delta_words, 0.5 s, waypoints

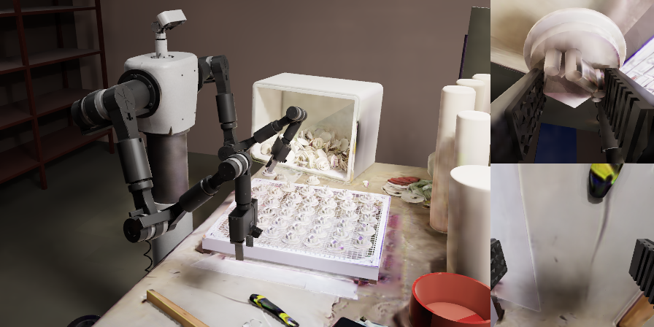R -2 763 1327, 2 100 -2, -34 -1 -94, 80. L 113 806 2152, -48 88 -4, 11 2 -99, 36. Camera 911, 0 34 94, 100 0 0

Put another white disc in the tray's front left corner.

L left 17 up 32 near 115 tipnear 1 cw 1 close 36
